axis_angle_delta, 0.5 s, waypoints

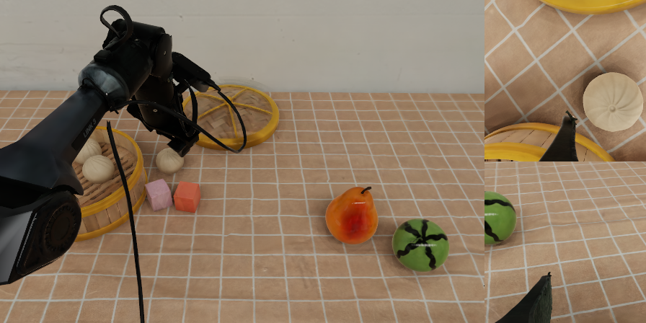R 169 -346 128, 89 -21 -40, -20 -98 6, 100. L 568 147 88, 37 0 -93, -62 -74 -25, 71. Camera 18 29 525, 74 -1 -67, -1 -100 1

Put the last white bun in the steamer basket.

right position: 0.0 0.0 0.0; rotation: -0.93 -0.37 0.08 0.1
left position: 1.6 0.4 -5.8; rotation: -1.00 0.08 0.03 0.5; gripper: 7.4
